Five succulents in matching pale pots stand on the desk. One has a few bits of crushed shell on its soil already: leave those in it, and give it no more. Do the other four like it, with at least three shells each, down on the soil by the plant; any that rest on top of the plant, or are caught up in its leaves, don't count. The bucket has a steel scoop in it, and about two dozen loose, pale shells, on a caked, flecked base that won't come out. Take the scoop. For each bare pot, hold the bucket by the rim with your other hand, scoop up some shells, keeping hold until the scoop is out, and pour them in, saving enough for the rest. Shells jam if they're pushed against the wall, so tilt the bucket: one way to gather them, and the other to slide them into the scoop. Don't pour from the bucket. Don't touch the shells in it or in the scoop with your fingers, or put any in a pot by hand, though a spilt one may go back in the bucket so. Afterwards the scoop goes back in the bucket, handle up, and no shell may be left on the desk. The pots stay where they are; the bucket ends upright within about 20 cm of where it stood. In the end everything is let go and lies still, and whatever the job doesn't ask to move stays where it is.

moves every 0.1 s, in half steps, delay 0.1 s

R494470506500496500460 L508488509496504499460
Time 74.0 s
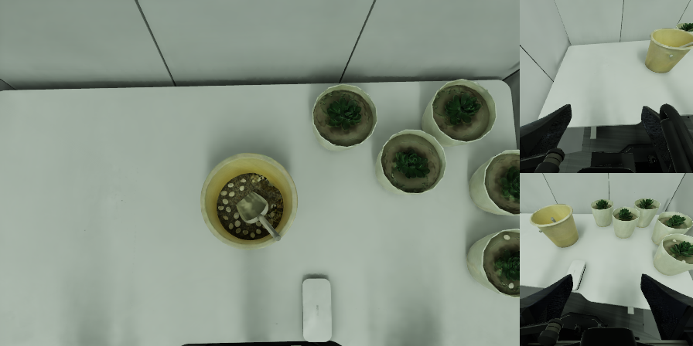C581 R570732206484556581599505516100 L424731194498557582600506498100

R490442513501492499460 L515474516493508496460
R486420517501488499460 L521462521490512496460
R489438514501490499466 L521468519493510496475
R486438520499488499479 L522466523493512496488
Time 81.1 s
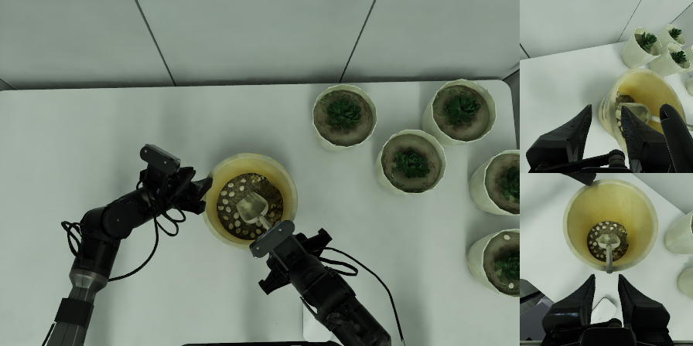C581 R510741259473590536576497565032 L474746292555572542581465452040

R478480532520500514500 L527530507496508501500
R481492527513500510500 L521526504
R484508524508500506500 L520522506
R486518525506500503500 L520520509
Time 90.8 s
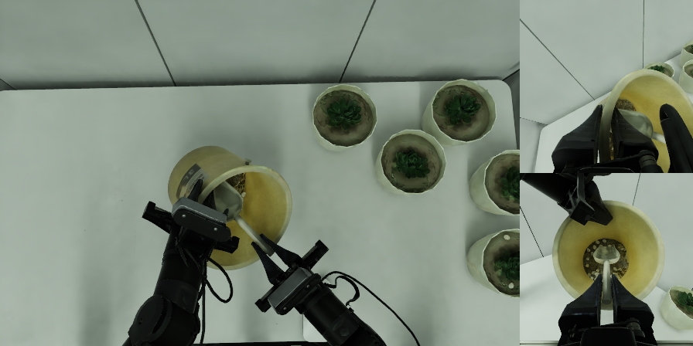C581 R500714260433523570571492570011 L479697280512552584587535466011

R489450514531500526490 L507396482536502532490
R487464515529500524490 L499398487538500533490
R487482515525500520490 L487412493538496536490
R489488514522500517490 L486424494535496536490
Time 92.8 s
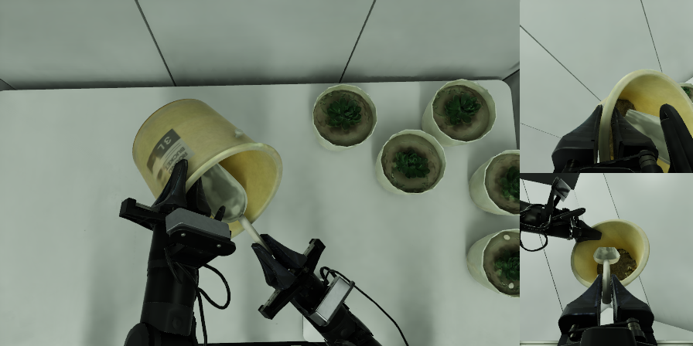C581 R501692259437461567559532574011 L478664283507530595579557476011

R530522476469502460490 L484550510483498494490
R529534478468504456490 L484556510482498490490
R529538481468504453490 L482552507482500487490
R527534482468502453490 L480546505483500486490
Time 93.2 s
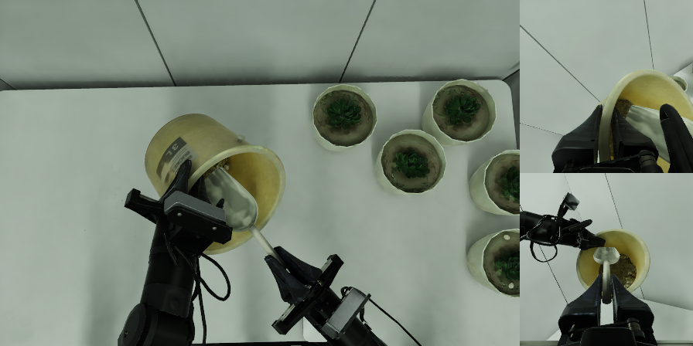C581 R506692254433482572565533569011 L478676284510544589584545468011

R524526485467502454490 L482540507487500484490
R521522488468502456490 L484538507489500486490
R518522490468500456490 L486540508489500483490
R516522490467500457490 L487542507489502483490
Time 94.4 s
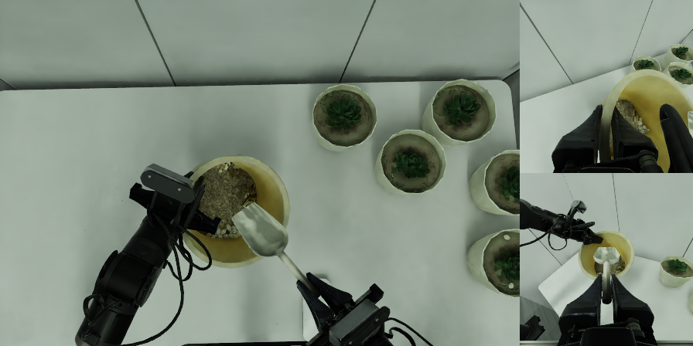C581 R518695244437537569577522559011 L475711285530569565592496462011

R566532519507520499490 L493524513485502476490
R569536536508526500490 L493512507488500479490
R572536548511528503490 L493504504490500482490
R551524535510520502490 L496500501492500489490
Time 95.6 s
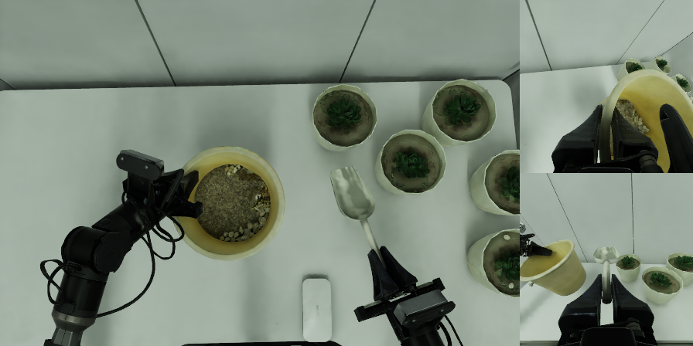C581 R548708256467527590594521528011 L472717288549568556587464468011

R561524519503520497490 L500506497490500484490
R569530519503524497490 L501508496489500483490
R582538518500528497490 L501512496486500480490
R561530513500520497490 L503512492486502483490
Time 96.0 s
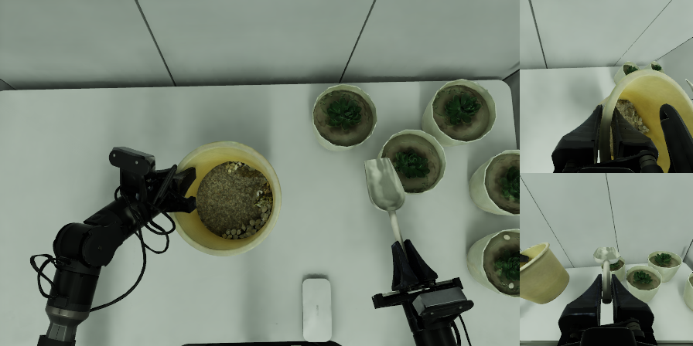C581 R559711259479525595597520516011 L471717290553565555585456471011

R561534511499520499490 L504512490486502483490
R569540511497522497490 L506512489485502481490
R580548511497526497490 L506512489483502477490
R559540509497518497490 L506510489485502481490
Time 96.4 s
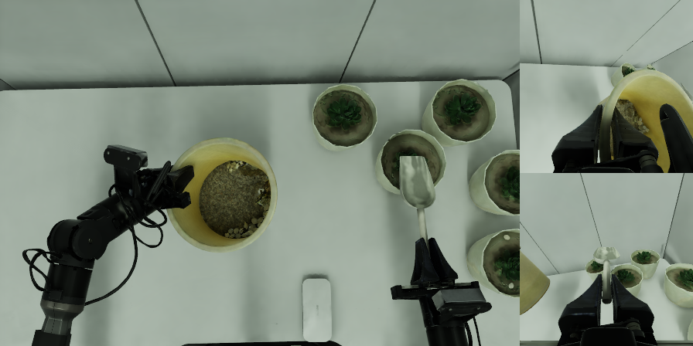C581 R570715260493524597598521502011 L470719290557562553581448474011

R558540505497518497490 L507512487485502481490
R564548502494520497490 L509512486483502480490
R575554499494526497490 L510514485482504476490
R557544501494518497490 L511510486483504480490
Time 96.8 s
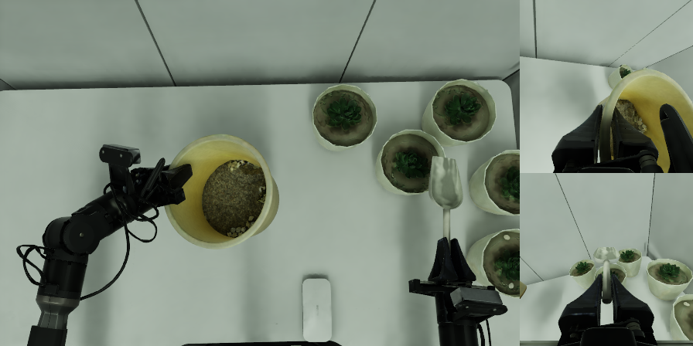C581 R581720260505524597597521490011 L469720291561560552577440478011

R558546496494518497490 L513510485483504480490
R565550492493522499490 L513510485482504479490
R569556491493524499490 L513510482482506476490
R554546492493518499490 L513508482483506480490
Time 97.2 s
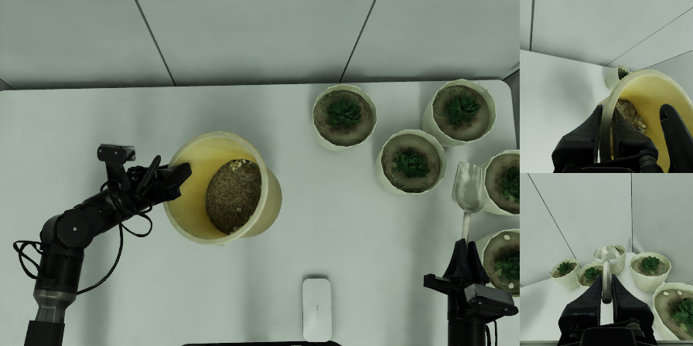C581 R591727260517526595595520478011 L468721292565557550572433482011

R548542492493516499490 L514508480485506481490
R544538491493514499490 L516506479485506481490
R538538491493512499490 L517506478485508481490
R533534490494510500490 L519504479486508483490
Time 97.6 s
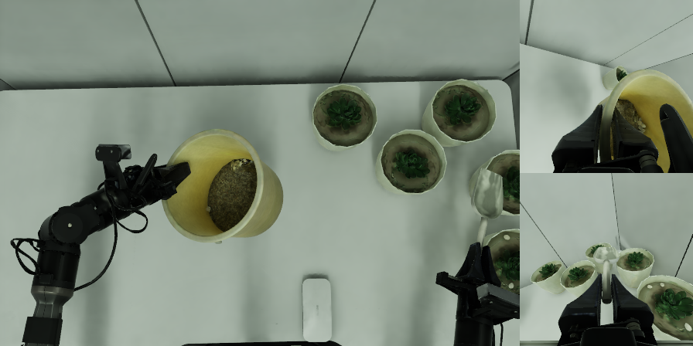C581 R599732258526528592592521468011 L468723292568554550568428485011

R527530493494508500490 L519504479487508484490
R521528493493506499490 L517504478486508486490
R517526495493506499490 L517502478486508486490
R517526495494506500490 L517502478486508486490
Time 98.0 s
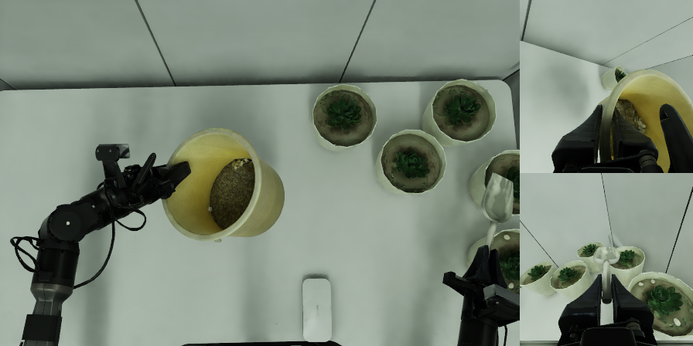C581 R603734257530529591591520463011 L468723293569553549566426487011

R517526495494506500490 L517502478486508486490
R520526495494506500490 L519500476486508486490
R514522495494504500490 L517500478489508489490
R509520497 L513500485492506491490
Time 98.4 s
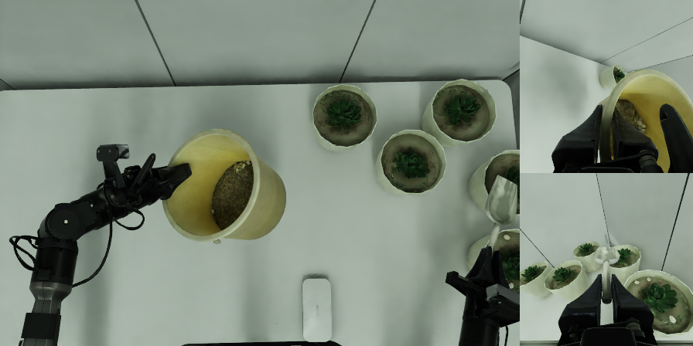C581 R605736256533530590590520460011 L469723291572551546562423489011

R504518499 L506502492496502496490
R503516497
R503516497
R503516497
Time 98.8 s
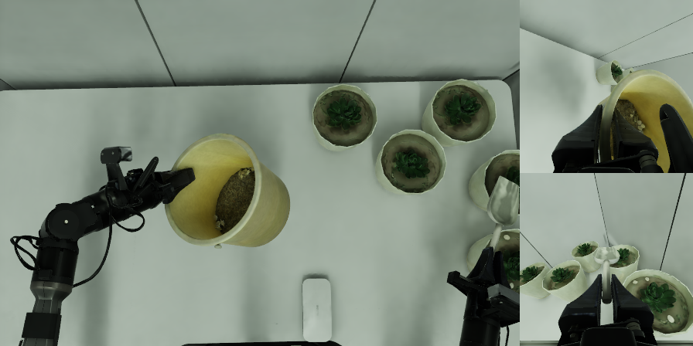C581 R606737256533530589589520460011 L470724290574551544560421490011

R501512499
R500508500
hold
hold
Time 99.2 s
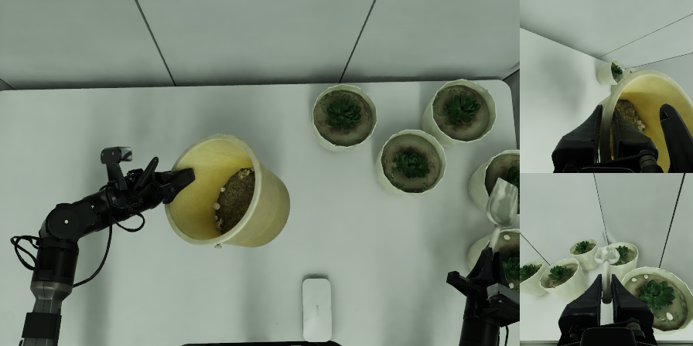C581 R606738256534532589589520459011 L470724290574551544560421490011

hold
hold
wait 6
R499490496497498497490 L500510503496500484490
R494482491494498494490 L500522506490500470490
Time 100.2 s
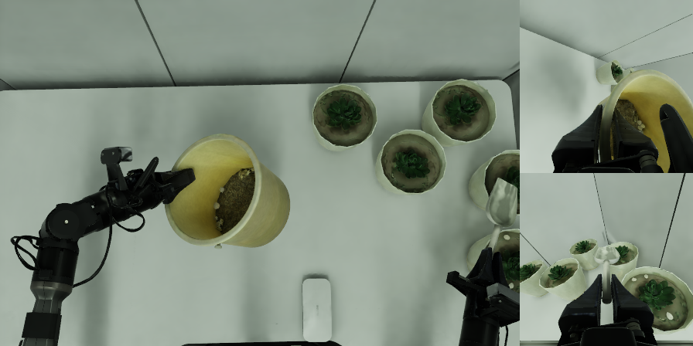C581 R606738256533532589589520459011 L470724289575550544559420490011

R492472489492496491490 L500532508485500459490
R489464491490494490490 L500540506484500455490
R485456493492492491490 L504542501481502455490
R479454493490490493490 L509538494481502455490
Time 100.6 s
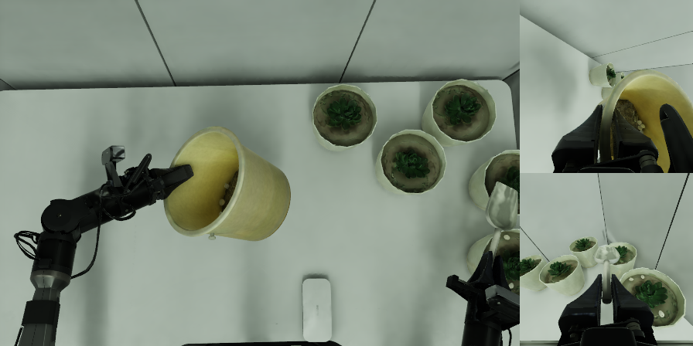C581 R605736254533535588591513460011 L469729292582537544542409499011

R467440498487486493490 L511532492481504455490
R458428502485480493490 L514526489482504456490
R467444501490486496490 L514514486489506469490
R463450502492484497490 L513500482495508480490
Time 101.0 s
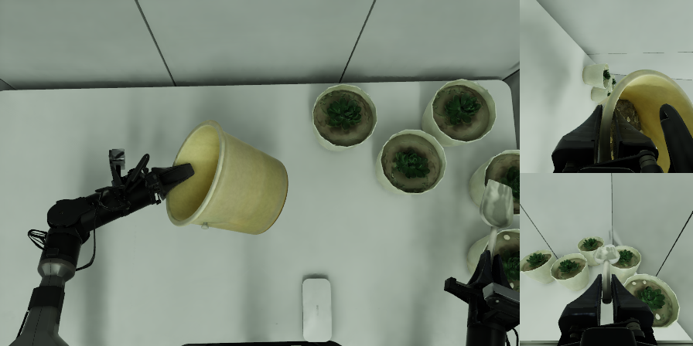C581 R600727255528540588594506467011 L469736293586524545521403511011

R456450507493482501490 L514492480500512489490
R440442511493476501490 L513490479501514493490
R431438512493474501490 L514490478501514493490
R445452506494480503490 L513490479501514493490
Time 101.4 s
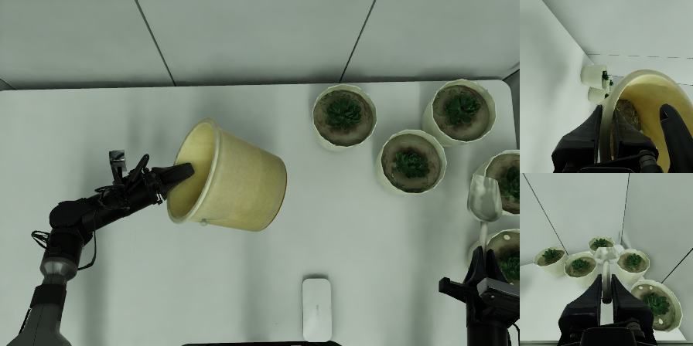C581 R593720257519544588597504478011 L469737293586521546517402513011

R442454504493480501490 L513492482501512496490
R436454504492476500490 L510494487501508496490
R446462502493480501490 L504498493
R443464502493480501490 L503500497503504503490
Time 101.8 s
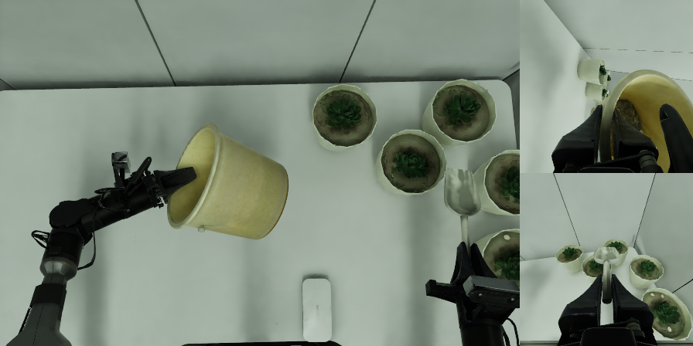C581 R584712258508546589599503490011 L470735291589518542515402512011

R434462501490476501490 L501500499504502507490
R443468499492480500490 L500500500504502507490
R451470498492482500490 L499496501510504518490
R452470497492482500490 L497492503518506530490
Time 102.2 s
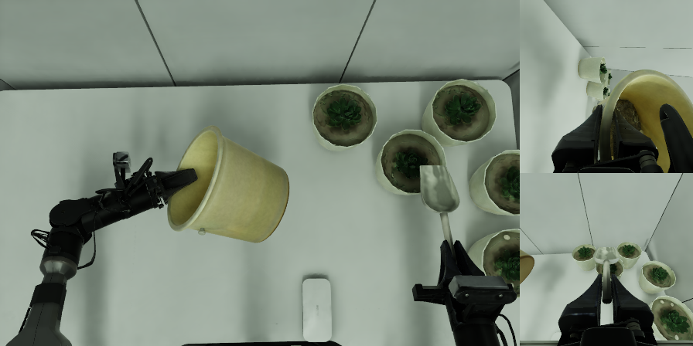C581 R575706259497548588600502502011 L470736291589520540517402510011

R453468495492484500490 L497488503524506538490
R458472494492484500490 L494486503525504543490
R465474493493488499490 L497484503526504544490
R468478493493488499490 L500482503525504546490
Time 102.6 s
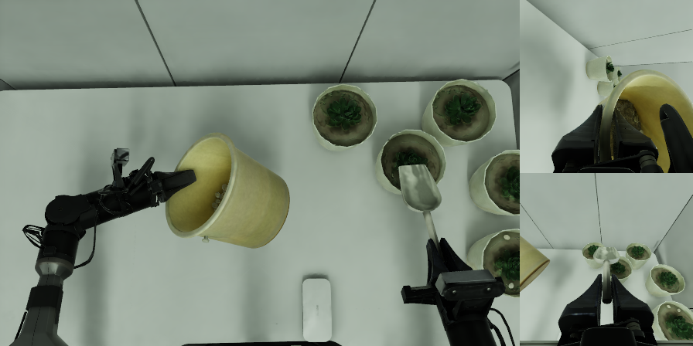C581 R568702259490552585599502511011 L470735290587533537536407497011

R468480493494488500490 L501482504525502546490
R470482493494488500490 L500482506524498544490
R466482491494488500490 L499480507524496544490
R463482491493486499490 L498480510525494546490
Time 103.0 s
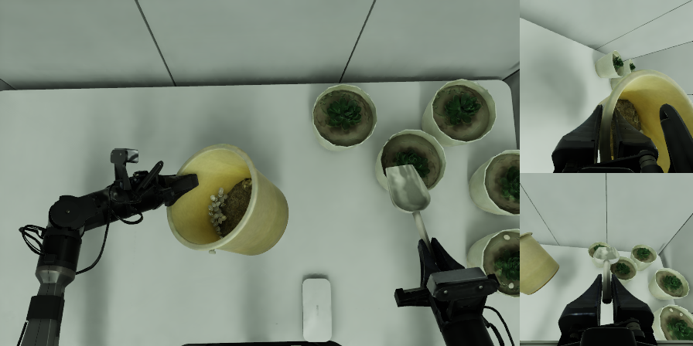C581 R564699259486554583599500517011 L471733288580549536557419483011

R458482488493486499490 L497478511526492547490
R455484488493484499490 L498476513528490546490
R439486481493478499490 L497474514531488546490
R428486478492472497490 L497470517532488544490
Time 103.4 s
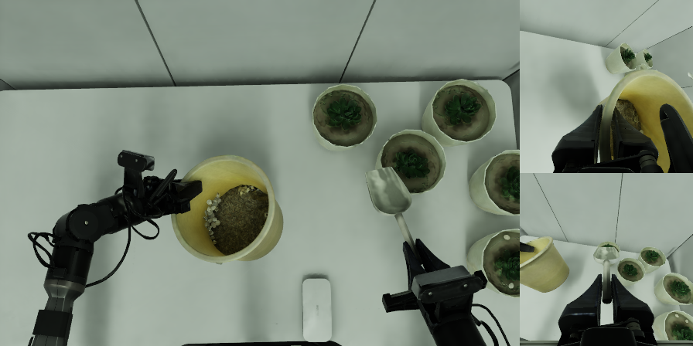C581 R556696258479556580597500526011 L473733285567564537574438474011

R417488472492470497490 L494468523532488536490
R413490471492468497490 L493468527529490527490
R413492468492468497490 L493466530529490522490
R417494467492470497490 L494464534529490519490
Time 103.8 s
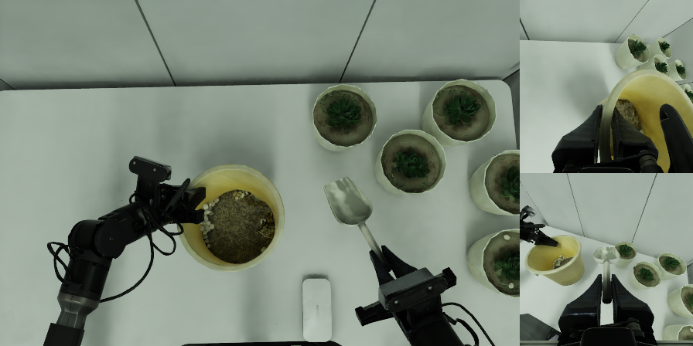C581 R543695255466559573591499542011 L474733283555574540584455469011

R417494464493468496490 L495460535531492515490
R417494461494468497490 L495458535532494513490
R444494471496478499490 L494458537531492509490
R442494470494480497490 L494458537531492509490
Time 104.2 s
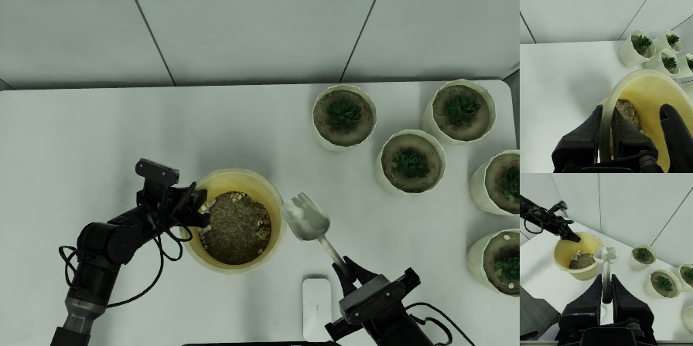C581 R529695250456562565582498557011 L474733282549577541587463467011

R433492465493476496490 L495458535531494509490
R420492461492472494490 L497458537532496510490
R444496471493480496490 L497458537531496509490
R456516498489490491490 L495458538530494505490
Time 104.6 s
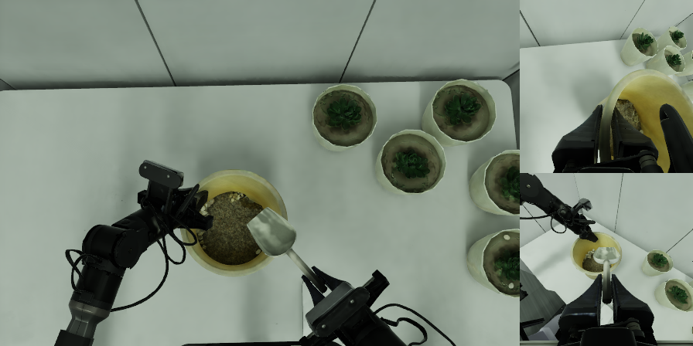C581 R518694246449564557574498568011 L474733281546579542588467465011

R459536518485494487490 L494456540530494502490
R463538522485498487490 L494454540530494502490
R467550521486498489490 L494454540530494502490
R471554519487498490490 L495460538525494500490
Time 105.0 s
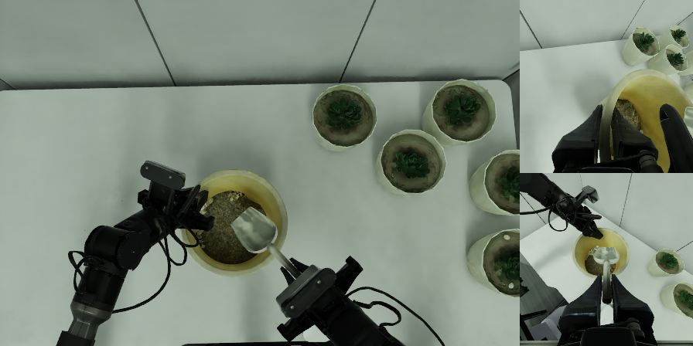C581 R511700250452571551572498570011 L474733282544578544589470464011

R476552518489498491490 L497468531521494499490
R483532511493500496490 L498478524516494499490
R483524508496500499490 L500486517510496499490
R486522508496500499490 L500494508
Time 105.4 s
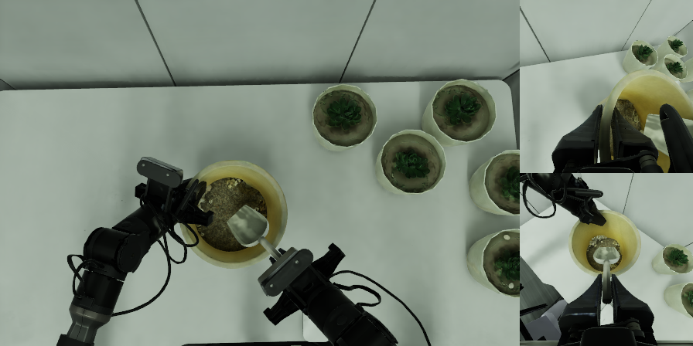C581 R508709253456576547571498570011 L474729286543574551589474464011

R486524508 L499498504
R489524506494500497490
R489520503
R490516501
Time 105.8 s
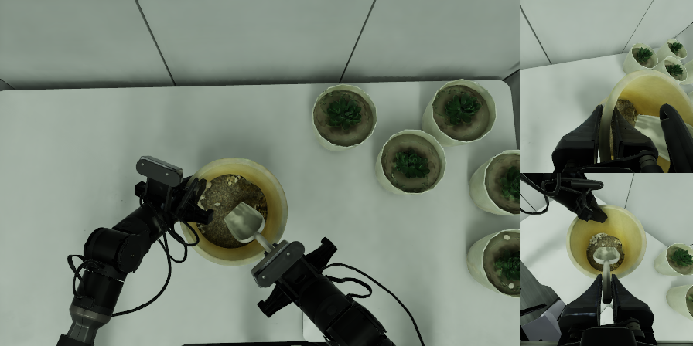C581 R506713256457578545571498570011 L474728286543573553589474464011

R491512503497500500490
R493512501
R493512501496500499490
R493510499
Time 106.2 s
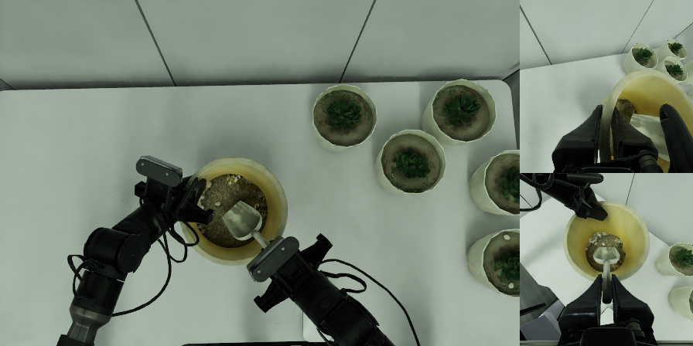C581 R504716257458579545571498570011 L474728286543573553589474464011

R496504496
R497496494
R499494496
R499494496
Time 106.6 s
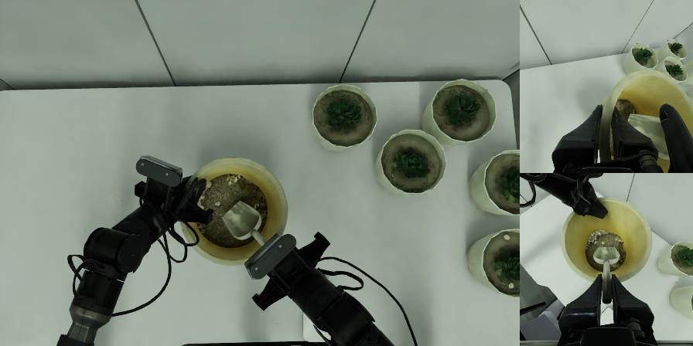C581 R504717257458579544571498570011 L474728286543573553589474464011

R499494496
R499494496
R500494497
R500496497
R500496497
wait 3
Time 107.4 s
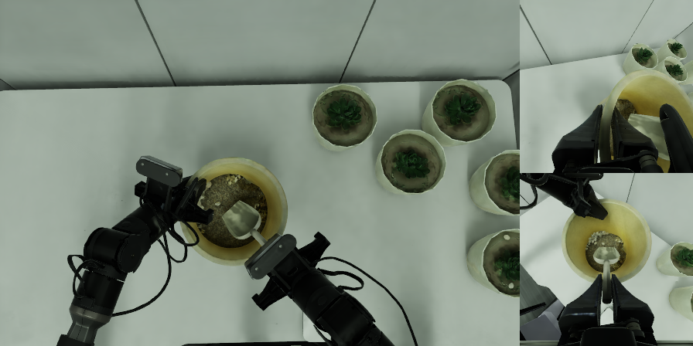C581 R504717257458579544571498570011 L474728286543573553589474464011

hold
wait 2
R489516508497498497490
R476530518494496494490
R473540521496496493490
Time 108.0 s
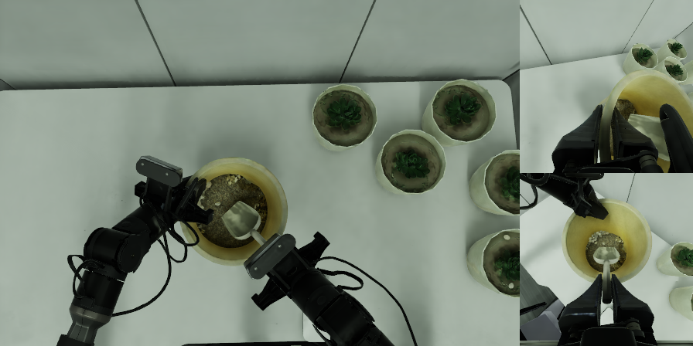C581 R503717258458580544571499571011 L474728286543573553589474464011

R479544518496496493490
R486536511
R490524510
R494520506507498504490 L504496496504500504490
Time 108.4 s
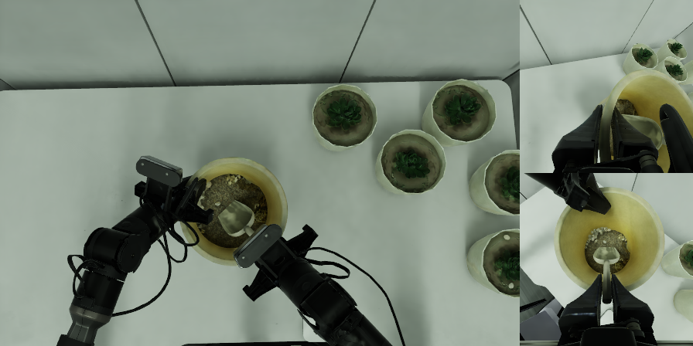C581 R500723259461583540570499571011 L474728286543573553589474464011

R500524500510498507490 L507494493510500507490
R506522494514500511490 L511488489514500511490
R509516492517500514490 L516480485517500514490
R509508492521500519490 L517468483520500517490
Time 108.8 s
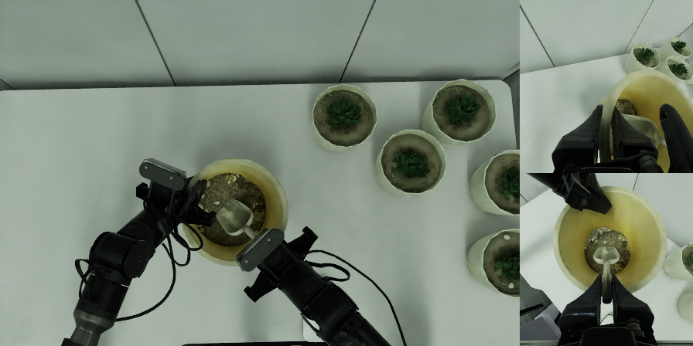C581 R501726259457579544570498571011 L475728286539573556591480463011

R509504492522500520490 L517458480522500517490
R509496494525500523490 L517446480525500520490
R507490496528500526490 L519436479528500523490
R504482499529500527490 L519428479529500524490
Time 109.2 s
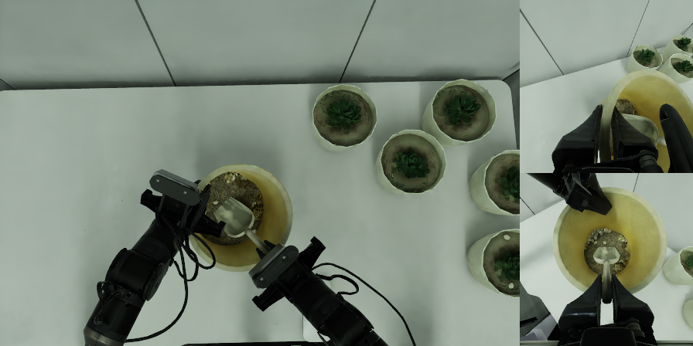C581 R502727257449568553570498571011 L477723283531571564592494461011

R503474500529500527490 L517420480531500526490
R501468501531500526490 L516412482531500526490
R500464503531500526490 L513406485532500527490
R500458506531500526490 L510402485535500527490
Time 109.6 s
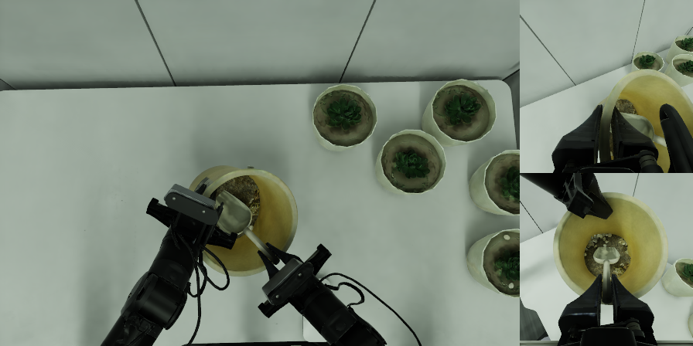C581 R503723256440551562571497571011 L480713280522565573592512462011

R497456506531500526490 L509400483535500527490
R496454507529500527490 L509400483534502529490
R494454508529500527490 L509400483534502529490
R494454508529500527490 L509402483534502532490
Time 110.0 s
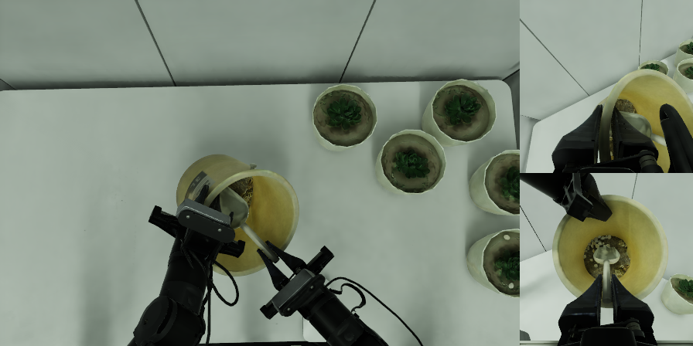C581 R502716257435532568571497570011 L482700279513556582589530465011

R494454508531500526490 L512404483534502532490
R493458510529500524490 L512410483535502533490
R491464511529500524490 L514420483535502533490
R491478511525500520490 L513440487531502531490
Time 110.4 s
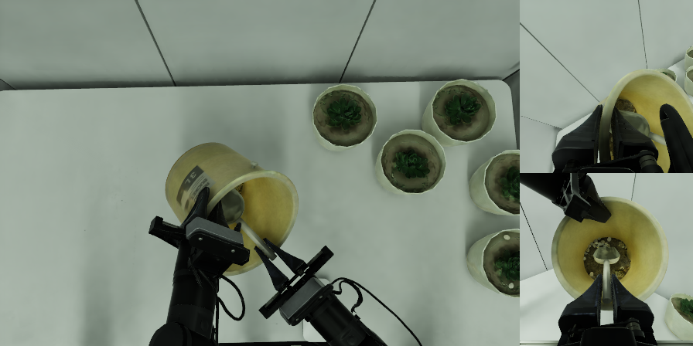C581 R501708258431511572572497569011 L483686276507544589584545471011

R493488510518500516490 L509454492524500527490
R494494508514500511490 L510462493520500523490
R494496506511500509490 L509468494518500521490
R493500507511500509490 L511472494520502523490
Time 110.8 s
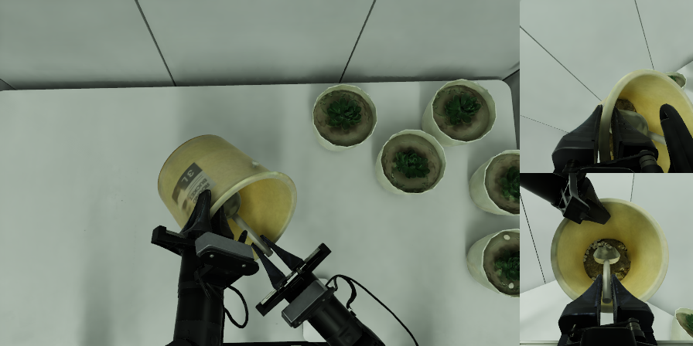C581 R499704260431497572572497569011 L484680275504536593581554476011

R494502508513500510490 L511474494520502526490
R496504507511500509490 L511480494517502523490
R499508504507500504490 L513486496514502520490
R499510501 L511490497511502517490
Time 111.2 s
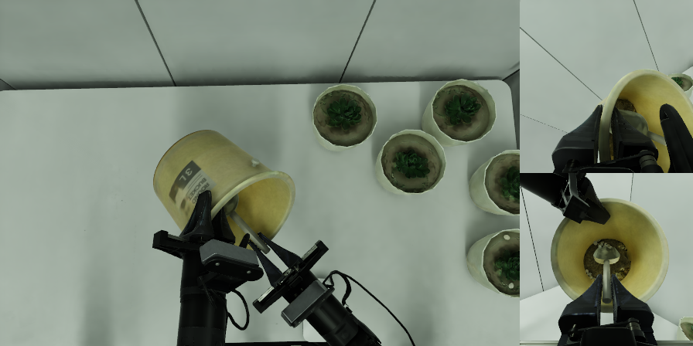C581 R498703260431489572572497569011 L484677274502531595578559479011

R499510501 L511492497508502517490
R499510501 L511494497508502517490
R500510503 L510494499508502517490
R499510501 L510494499507502516490
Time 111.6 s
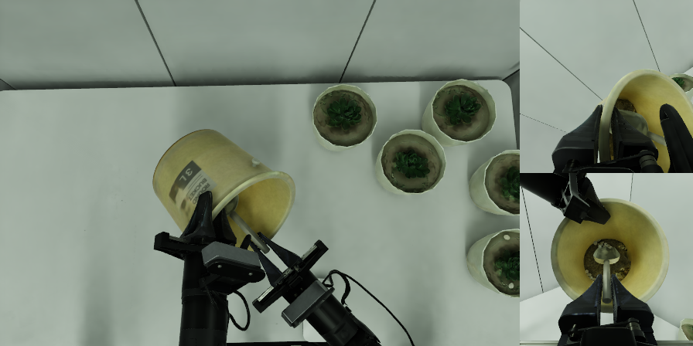C581 R498703260431487572572497569011 L485676274501530596577560480011

R500512500 L506496500506502511490
R500512500 L504496501504502507490
R500510500 L501496501
R500508500 L500494500
